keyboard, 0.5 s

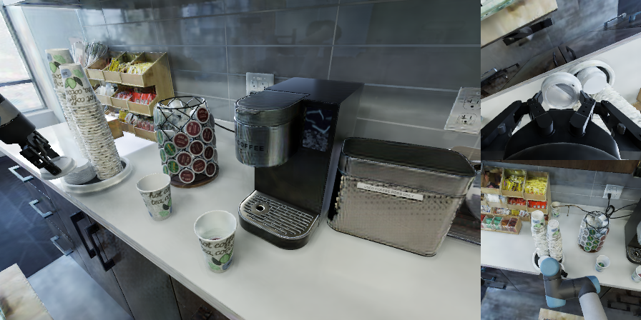R -537 312 580, 22 94 27, -56 -11 82, 75. Camera 457, -2 48 88, 100 3 0

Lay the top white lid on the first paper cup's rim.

> d138 r8 w1 k5 x25
